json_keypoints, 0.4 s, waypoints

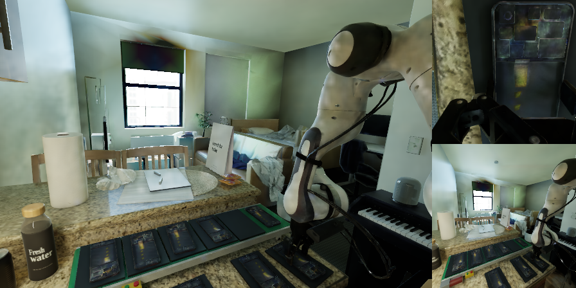R 400 -116 11, 0 0 -100, -4 100 0, 76. Camera -20 470 547, 85 -48 -20, -48 -87 4
{"arm": {"points": [400.4, -115.5, 131.5, 402.4, -163.4, 11.5, 398.2, -67.8, 11.4]}}

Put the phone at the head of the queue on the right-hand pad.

{"arm": {"points": [399.9, -114.3, 149.4, 401.6, -168.3, 29.3, 396.8, -59.8, 29.5]}}
